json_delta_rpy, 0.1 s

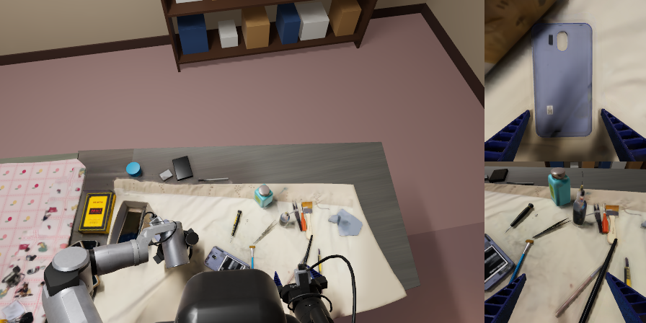R 246 -211 107, 82 14 -56, 14 -99 -4, 103. L 377 186 22, 28 19 -94, 59 -81 1, 92. Camera 43 -43 1219, 48 -3 -87, -7 -100 -1

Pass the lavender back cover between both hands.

{"left": {"position": {"x": -0.4, "y": 0.3, "z": -1.2}}}
